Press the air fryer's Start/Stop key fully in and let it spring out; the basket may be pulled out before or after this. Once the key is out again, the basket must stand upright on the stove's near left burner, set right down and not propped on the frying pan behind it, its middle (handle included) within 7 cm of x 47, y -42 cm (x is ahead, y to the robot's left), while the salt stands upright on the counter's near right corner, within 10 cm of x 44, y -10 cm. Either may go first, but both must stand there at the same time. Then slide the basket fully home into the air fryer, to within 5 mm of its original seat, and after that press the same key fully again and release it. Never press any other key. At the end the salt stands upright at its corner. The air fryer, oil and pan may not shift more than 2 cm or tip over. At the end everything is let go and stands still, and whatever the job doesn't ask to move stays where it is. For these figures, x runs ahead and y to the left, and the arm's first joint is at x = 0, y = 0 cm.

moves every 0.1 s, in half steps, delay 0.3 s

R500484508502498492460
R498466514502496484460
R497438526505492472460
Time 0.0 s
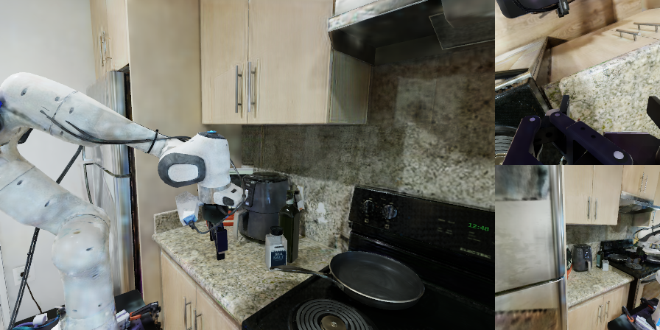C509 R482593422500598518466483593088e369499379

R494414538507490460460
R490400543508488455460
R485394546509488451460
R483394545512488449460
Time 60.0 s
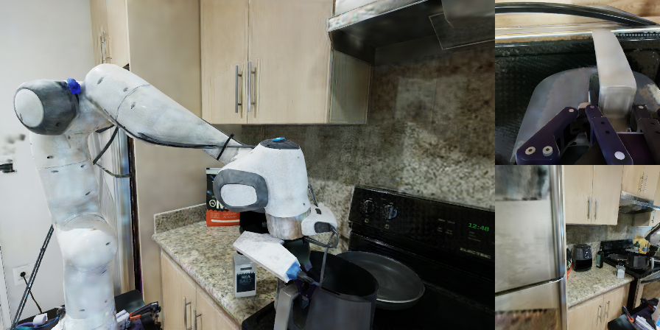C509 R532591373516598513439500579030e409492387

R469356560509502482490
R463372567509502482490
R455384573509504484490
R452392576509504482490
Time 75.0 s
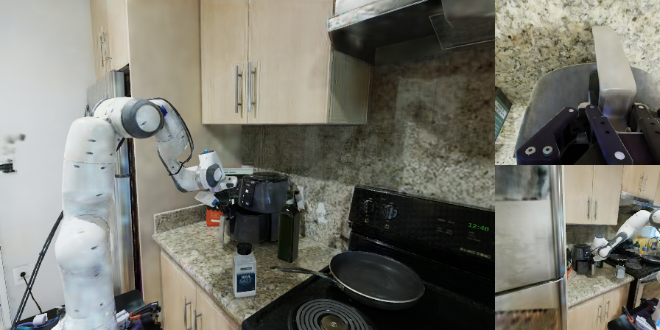C509 R486611530526594522437499578030e421496424

R532504527
R530504527496500499490
R530504527
R528506526496500499490
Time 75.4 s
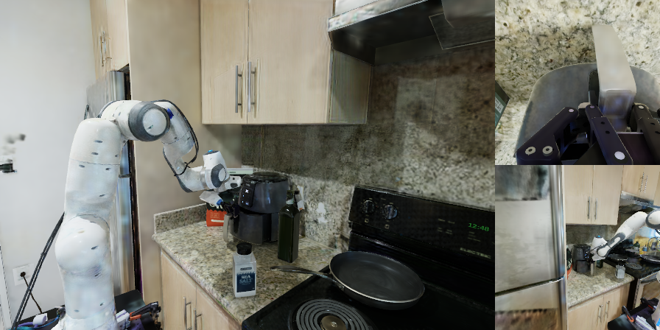C509 R491611533527594523437498578030e425498426

R528506526
R526508526
R519508522
R516508519
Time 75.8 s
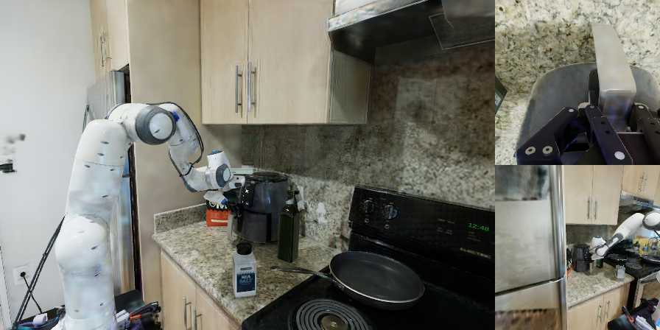C509 R495611536527593524437498578030e428500428

R514508518
R512508516
R511508513
R511508513494500500490
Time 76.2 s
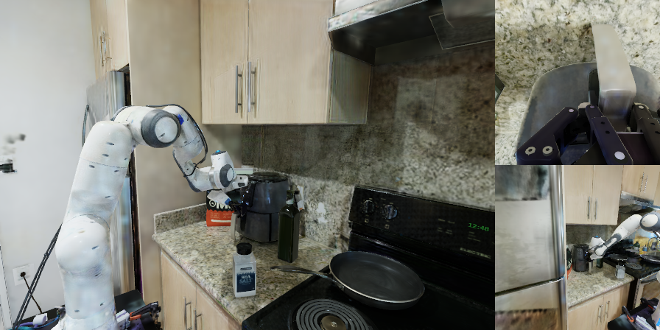C509 R499611539527593525438498578030e431501430

R511508513494498500490
R511508513494498500490
R508508510494498500490
R504510507492498500490
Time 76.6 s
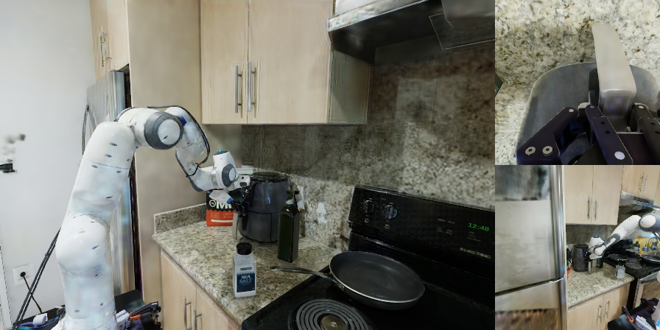C509 R501611540527593525438498578030e432503431

R501510504492498500490
R501510502494498500490
R499510502494498500490
R499510502494498500490
